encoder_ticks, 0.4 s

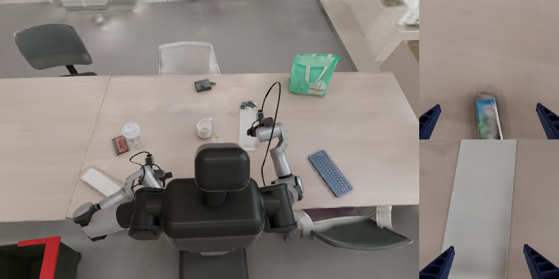R joints -28 -30 2 -101 -27 84 -75, 492 -289 113, 55 3 -83, 1 -100 -3, 72. L joints 3 63 -25 -147 23 86 20, 248 276 92, 40 8 -91, 21 -98 0, 102. Camera -167 24 1309, 46 -3 -89, -5 -100 1
1732,1701,2072,903,1744,3003,1199,72,2083,2764,1761,375,2314,3030,2272,102

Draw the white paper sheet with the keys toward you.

1689,1757,2127,1013,1803,3040,1264,61,2083,2764,1761,375,2314,3030,2272,103
